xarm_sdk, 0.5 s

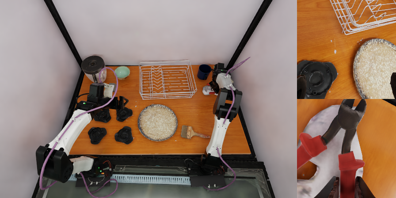R 487 -484 43, 17 -38 -91, -91 -40 -1, 14. L 329 158 199, 54 -50 -68, -35 -87 36, 89. Camera -155 -12 967, 54 1 -84, -1 -100 -2
right.set_servo_cartesian([487.4, -483.9, 43.3, -179.7, -24.4, -66.3])
right.set_gripper_position(131)
left.set_servo_cartesian([328.9, 158.3, 199.4, 152.2, -40.0, -3.2])
left.set_gripper_position(850)

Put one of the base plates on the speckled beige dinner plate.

right.set_servo_cartesian([490.3, -484.9, 33.2, -178.5, -22.9, -65.6])
right.set_gripper_position(321)
left.set_servo_cartesian([329.0, 158.3, 199.7, 152.1, -40.0, -3.2])
